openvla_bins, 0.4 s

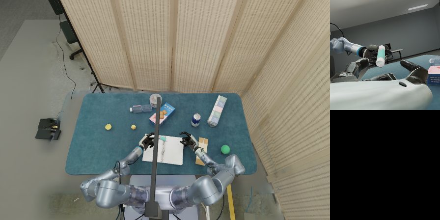R 111 195 1321, -93 -28 -25, 2 -72 70, 57, tips -5 95 119, -22 142 133, -26 79 87, -42 74 79, -59 69 77. L -53 182 1297, 90 -42 -8, -15 -49 86, 23, tips 2 92 116, 21 117 144, 30 69 105, 44 68 91, 58 62 77. Camera 1384, 0 -51 -86

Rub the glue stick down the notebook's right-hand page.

99 120 129 113 100 141 143 128 128 128 128 128 128 128 128 128 128 128 128 128 128 128 145 116 127 103 152 80 0 128 128 128 128 128 128 128 128 128 128 128 128 128 128 128
